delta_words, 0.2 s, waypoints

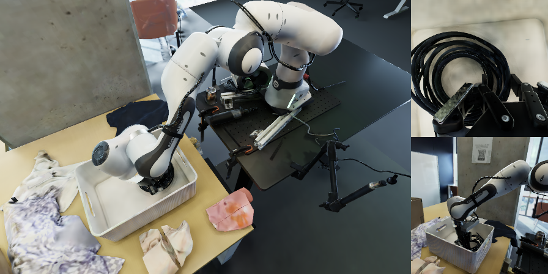R -188 820 372, 30 94 17, 47 1 -88, 43. Camera 868, 0 80 60, 100 0 0

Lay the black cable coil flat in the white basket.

R down 8 away 1 tipaway 0 close 40
